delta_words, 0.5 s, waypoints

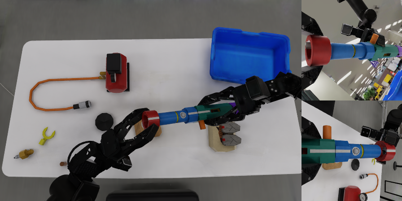R 162 647 137, -78 61 -16, -20 0 98, 46. L -4 573 106, 79 -32 52, -34 47 81, 56. Camera 849, -1 96 27, 100 1 0

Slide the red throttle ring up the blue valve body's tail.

R right 0 close 11 L right 10 down 5 away 2 tipaway 0 close 11
